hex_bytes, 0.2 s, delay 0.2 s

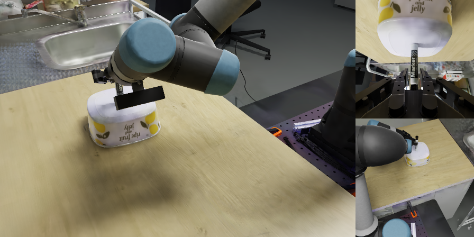R -142 345 665, -33 57 75, -92 0 -40, 25. Camera 491, -1 57 82, 100 3 0

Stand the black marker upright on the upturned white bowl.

7FE7F76E7800800800762
